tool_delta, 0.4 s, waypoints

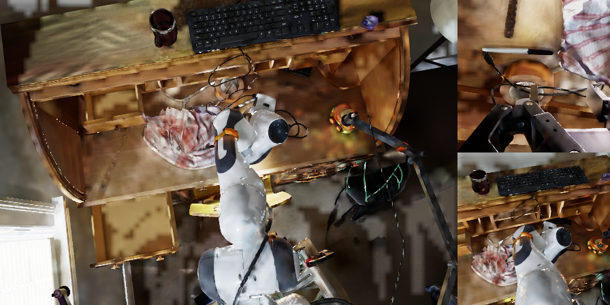R 46 1232 426, -27 85 45, -86 0 -51, 55. Camera 1385, 0 98 22, 100 0 0

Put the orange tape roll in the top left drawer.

R537501577501496500499
